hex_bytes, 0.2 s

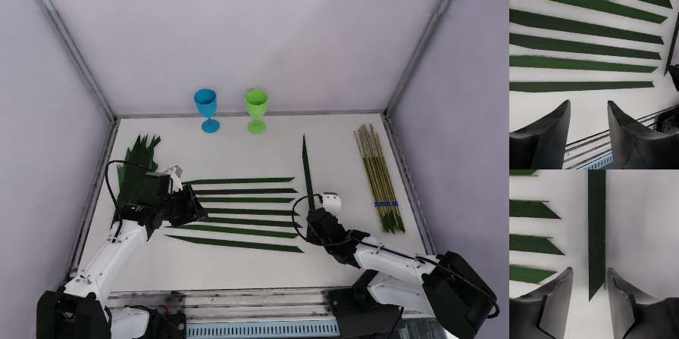R 192 948 388, -6 70 72, 100 7 2, 35. L -171 835 386, 41 76 51, 86 -51 6, 36. Camera 985, -1 84 55, 100 1 0

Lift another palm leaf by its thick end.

7888198257C77937B19AE80B8067FD8058167F29A9
